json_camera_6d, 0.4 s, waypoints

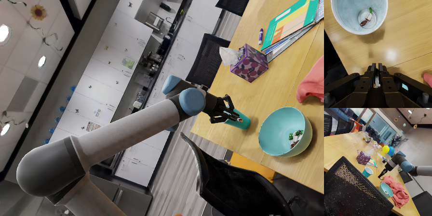R 283 33 790, 89 41 21, 46 -83 -31, 5. Camera 568, -89 -41 -21
{"arm": {"position": [0.283, 0.033, 0.790], "rotation": [-0.046, -0.372, 0.927, 0.455, -0.834, -0.312], "gripper": 0.005}}

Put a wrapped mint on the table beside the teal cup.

{"arm": {"position": [0.332, 0.055, 0.801], "rotation": [-0.043, -0.371, 0.928, 0.459, -0.832, -0.312], "gripper": 0.000}}
